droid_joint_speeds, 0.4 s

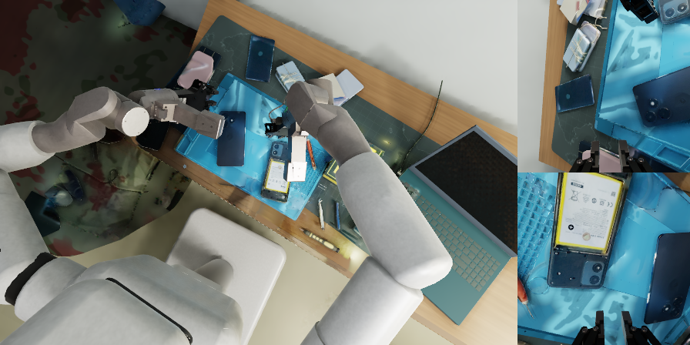R joints 106 8 -130 -64 -26 -59 14, 476 -2 74, -4 25 -97, -43 87 24, 19. L joints -42 63 46 -124 4 45 -49, 472 176 145, 61 -30 -74, -79 -10 -61, 21. Camera 220 -79 892, 17 8 -98, 44 -90 0

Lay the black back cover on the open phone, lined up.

[-0.07, -0.01, 0.11, 0.02, 0.21, 0.06, 0.21, 0.73, -0.16, 0.04, 0.19, 0.05, 0.19, -0.39, -0.28, 0.72]
